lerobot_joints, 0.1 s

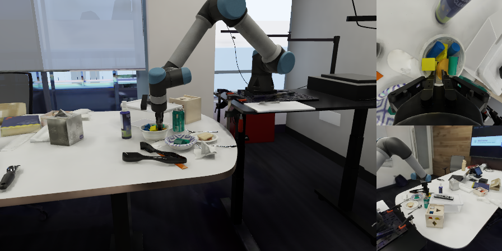R joints -165 -38 90 -133 -110 25, 608 208 72, -6 -37 -93, -15 -92 37, 15. Camera 712 1554 478, -17 -94 -29, -98 18 -1
{"j1.pos": -165.5, "j2.pos": -38.0, "j3.pos": 89.6, "j4.pos": -132.5, "j5.pos": -109.9, "j6.pos": 25.4, "grip.pos": 17}

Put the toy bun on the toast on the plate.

{"j1.pos": -165.7, "j2.pos": -38.0, "j3.pos": 89.6, "j4.pos": -132.5, "j5.pos": -110.0, "j6.pos": 25.4, "grip.pos": 0}
